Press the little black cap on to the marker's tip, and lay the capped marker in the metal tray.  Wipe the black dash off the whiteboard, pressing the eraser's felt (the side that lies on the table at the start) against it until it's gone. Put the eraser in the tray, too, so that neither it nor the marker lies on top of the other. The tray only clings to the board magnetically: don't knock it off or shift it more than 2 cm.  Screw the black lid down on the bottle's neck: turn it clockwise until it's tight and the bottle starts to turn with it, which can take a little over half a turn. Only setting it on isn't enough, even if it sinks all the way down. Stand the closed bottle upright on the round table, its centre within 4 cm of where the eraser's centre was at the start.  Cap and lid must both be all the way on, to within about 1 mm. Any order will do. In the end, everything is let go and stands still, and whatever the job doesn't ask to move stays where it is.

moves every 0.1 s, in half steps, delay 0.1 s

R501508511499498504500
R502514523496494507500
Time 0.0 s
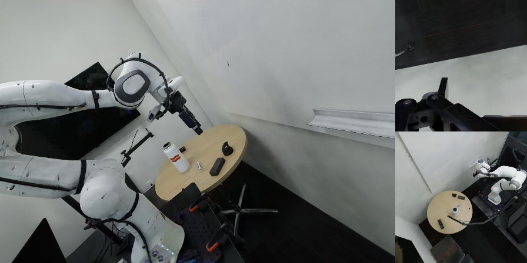C521 R459571411515598492485510598087e350476357

R505528547492488514500
R509538571490482520500
R511536572490482520500
R515540579489482524500
R517544582486480527500
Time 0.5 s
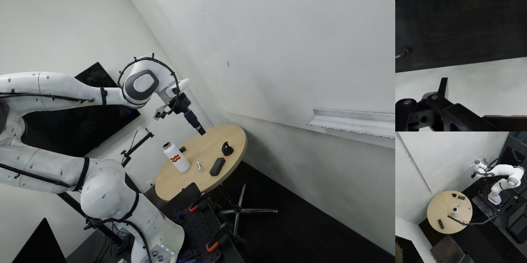C521 R459577419509599489478513597087e360472362

R517542582486478527500
R518544584484478529500
R518546584483476531500
R519544582483478531500
R518544584483478531500
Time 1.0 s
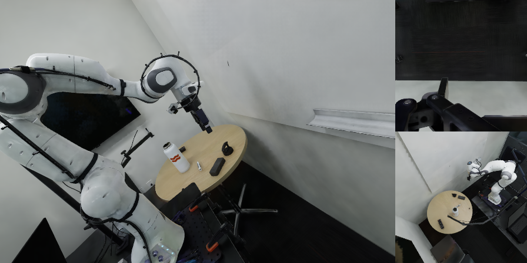C521 R460587434495598481463516592087e383470374

R520546585483476531500
R520542583484478529500
R516546583484478527500
R512550582484478527500
R508548575487478525500
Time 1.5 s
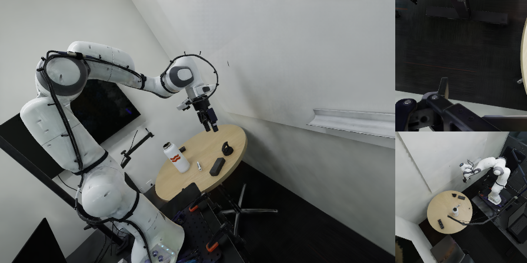C521 R461596449482594471449516585087e405475386

R499552570487480523500
R492556566488480521500
R489554561491482518500
R483556560491482516500
R479558559491482516500
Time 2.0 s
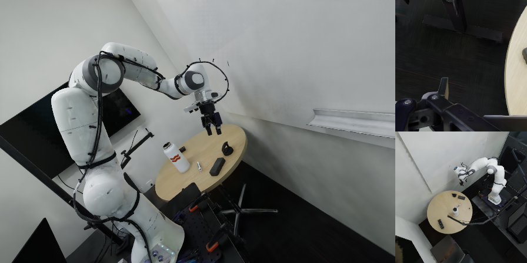C521 R458606460475590465440514579087e419484397

R479556552492484514500
R477558554492484514500
R477560554492482514500
R479558552492482514500
R478560556492482514500
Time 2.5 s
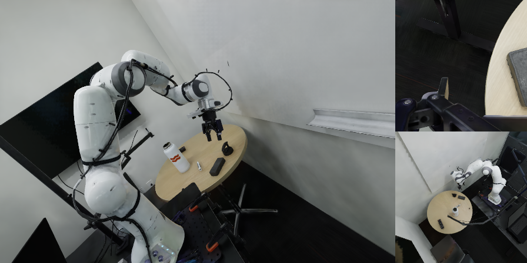C521 R451620470470586459431510572087e426496407

R478562556493484517500
R479560554494484515500
R480562557494484515500
R480564557492482514500
R480560557492484514500
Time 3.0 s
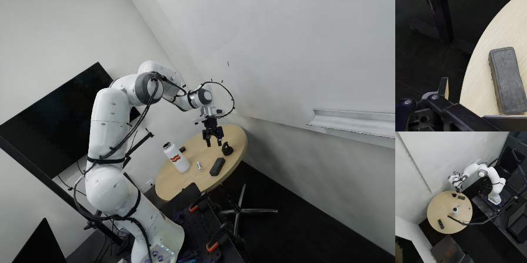C521 R444632480467582454424506565087e430510417

R484556551492484512500
R488548544495486511500
R494538538495488509500
R500528531496490507500
R504520524496492507500
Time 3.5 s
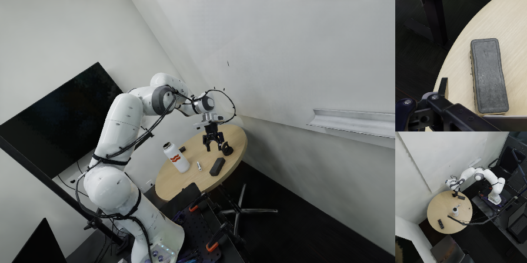C521 R439641487465579450420502560087e431522425

R505512518495492505500
R504510514495494503500
R504510514497494503500
R503510513497492503500
R503510511497492503500
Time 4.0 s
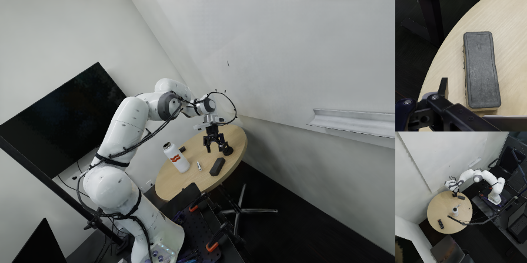C521 R438645490463578449419500559087e430529428

R504508509496492501500
R507504506496494501500
R510500503496494501500
R510496501
R511494499
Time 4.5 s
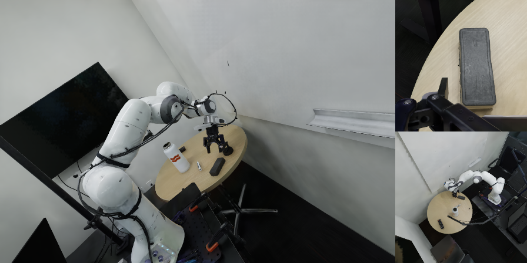C521 R437647492463577448418499557087e429533430

R511494497
R509496498
R506498500
hold
hold
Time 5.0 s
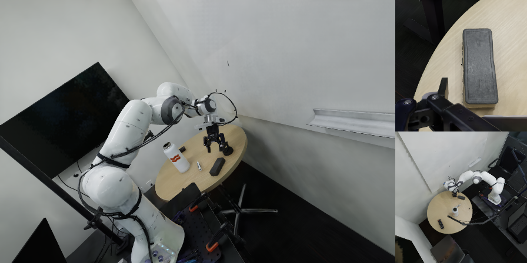C521 R438646492464576446417500556087e429535431

hold
hold
hold
hold
R494510490500500500486
R488518482500500500486
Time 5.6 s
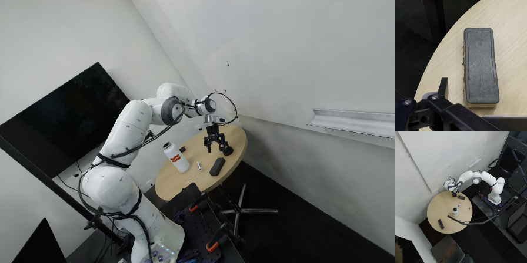C521 R438646492464576446417500555086e429535431

R478538469502500501485
R472550461502500499495
R470552458
R477534464
R481524470
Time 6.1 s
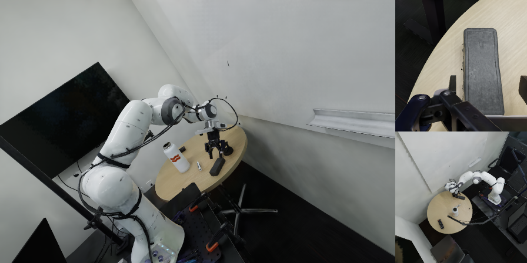C521 R434654487464575445416500554070e429535431

R487518473
R488516476
R489514478
R489510480
R490508483
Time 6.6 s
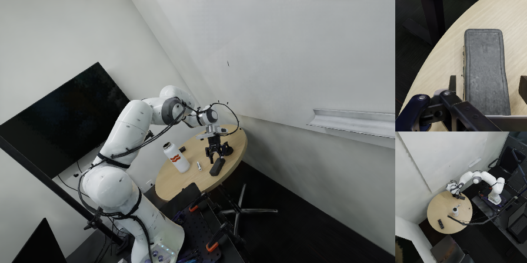C521 R433659484464575445416500554070e430535430

R490508483
R492510483
R492508485
R493504488
R494500492
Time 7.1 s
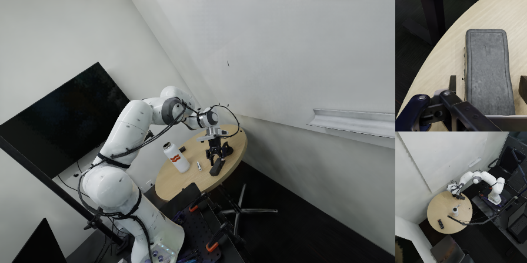C521 R432661483465575444416500554070e430535430

R496498493
R495496495
R494494492
R491492489
R490494491
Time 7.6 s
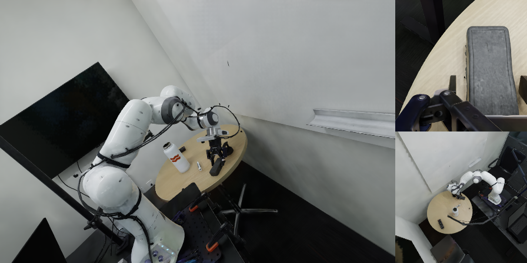C521 R432662483465577446416500555070e431534429

R489496495
R494500498
hold
hold
hold
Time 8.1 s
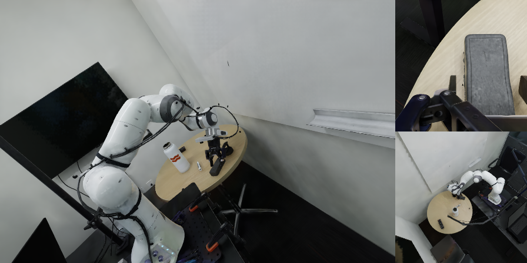C521 R431661482465577446417501555070e431532429

hold
hold
hold
hold
hold
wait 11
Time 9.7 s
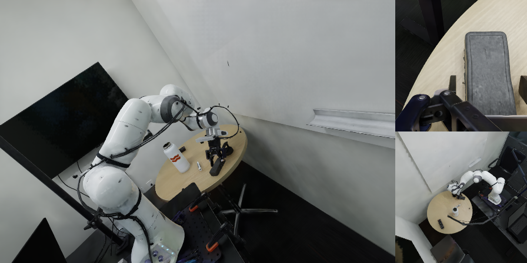C521 R431661482464577446417500556070e431533429

hold
hold
R499498498500498500460
R499498498500498500460
R499498498499498502460
R499498498499498502460
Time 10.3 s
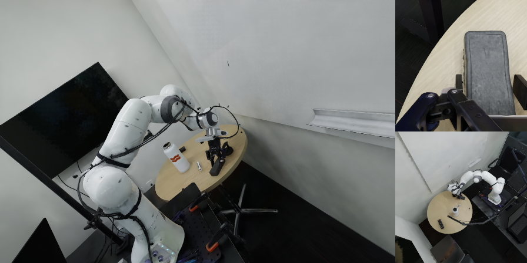C521 R431661482465577447417500555054e431533429

R499498498499498502460
R499498498498498499460
R499498498498500499460
hold
hold
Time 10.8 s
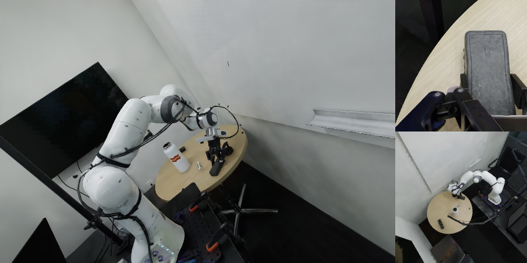C521 R431661482465576446417500555048e431533429

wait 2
R502486501
R502472501
R513440499500496494490
R521408500499492487490
R540382497498484477490
R552368492497478466490
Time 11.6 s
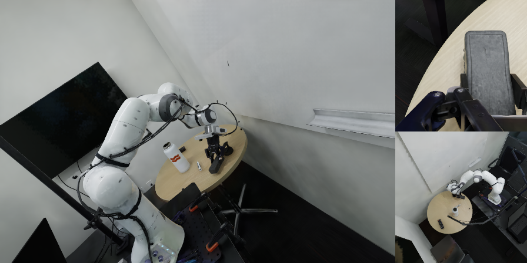C521 R433655483468577445415502553048e430529429

R560364486495474457490
R564366480493472452490
R569370476493470450490
R570376474494470448490
R572378474493472450490
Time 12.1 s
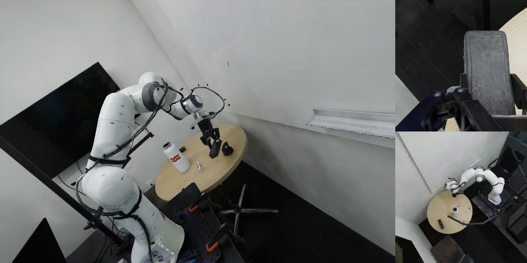C521 R447630485502580440410528534048e421513427

R570378472495472451490
R572378474495472451490
R571380476495472451490
R569388484498474449490
R567396490498476449490
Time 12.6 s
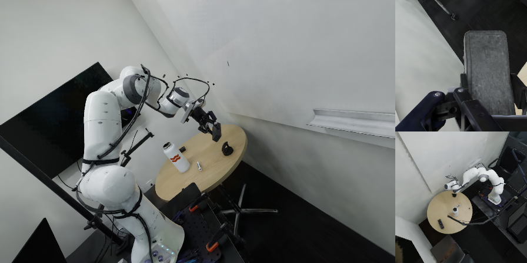C521 R461610485534573440417553518048e413502424

R565408499499478450490
R564416508502478449490
R565422514502480449490
R565426518502480449490
R565426520502480449490
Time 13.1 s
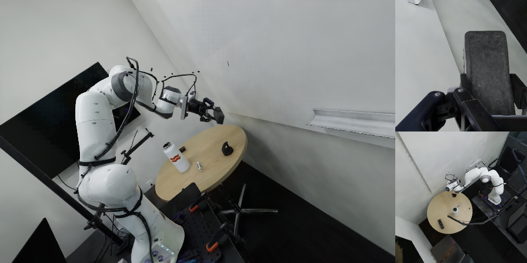C521 R475592489564556447438578506048e406497423

R564428522504480449490
R564428522503480451490
R564428524503480451490
R564430524503480451490
R563434526501478451490
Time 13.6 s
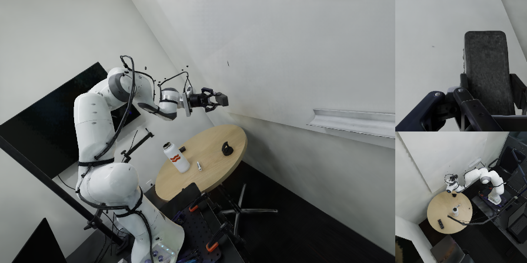C521 R490575497587528459470595501048e403497424

R559442525501480452490
R556448524502480455490
R543466518501484465490
R532480513501488475490
R517496507500492485490
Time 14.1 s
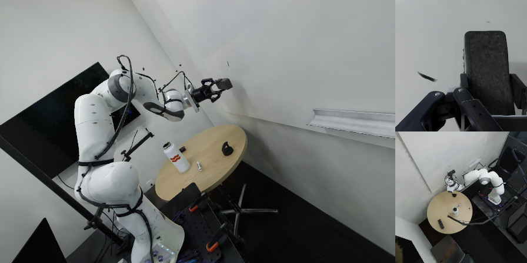C521 R500563502595504469495600500048e403498425

R506504502500496494490
R500510500
R499512498
R501514498
R502514499
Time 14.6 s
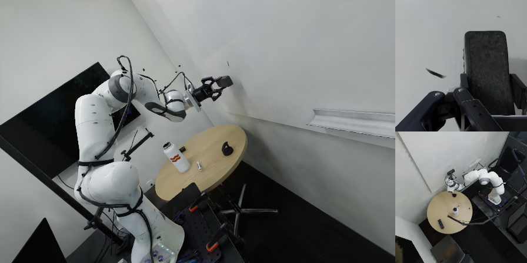C521 R501561503596500471500600500048e403499426

R503514497
R501512498
R500508500
hold
hold
